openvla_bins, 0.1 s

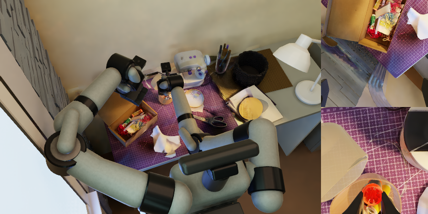R 28 -90 1471, -10 2 99, 98 -16 11, 16. L -119 -46 1072, -6 26 96, 89 46 -7, 89. Camera 1293, 0 -51 -86

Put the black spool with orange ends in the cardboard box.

129 128 128 129 129 128 37 128 128 128 128 128 128 252
